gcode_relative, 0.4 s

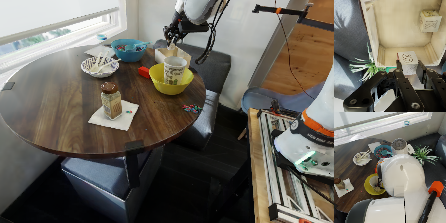R 601 -283 96, 31 -27 -91, 67 75 0, 30. Camera 365 513 371, 19 -73 -66, -93 -34 11

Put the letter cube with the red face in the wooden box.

G91 G1 X-1.0 Y1.0 Z-2.2 A0.0 B0.0 C0.0 S0.1
